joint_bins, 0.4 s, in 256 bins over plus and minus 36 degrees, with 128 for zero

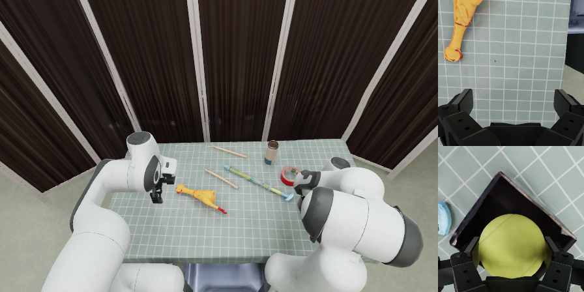R joints -26 -2 1 -153 0 151 -30, 374 -432 114, -1 0 -100, -66 -75 1, 62. L joints 0 -40 0 -153 0 112 45, 331 251 313, -1 1 -100, -100 -1 1, 85. Camera -116 -9 1147, 63 3 -77, 1 -100 -3

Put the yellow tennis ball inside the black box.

128 149 128 128 127 149 129 66 128 128 128 128 128 128 128 255
